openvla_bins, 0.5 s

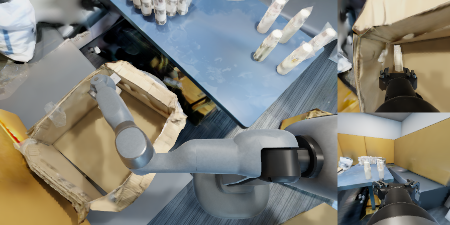R 908 -139 716, -40 -78 49, 91 -41 10, 103. L -360 -80 1011, -34 8 94, 71 68 20, 66. Camera 1091, 0 -28 -96

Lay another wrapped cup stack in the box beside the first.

128 128 128 128 128 128 255 148 106 51 121 117 227 223
